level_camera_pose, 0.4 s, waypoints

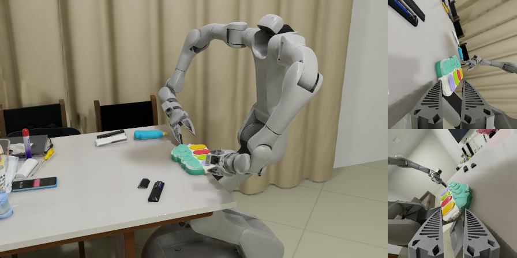R -34 774 2001, 32 38 -87, -76 65 0, 66. L 74 761 1688, -37 35 86, 15 -89 43, 65. Camera 827, 0 34 94, 100 0 0
R491693750532538413424565500066 L518690672463535586515411543065

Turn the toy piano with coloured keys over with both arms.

R498696753521528406456588517066 L524693673457533584497407535066
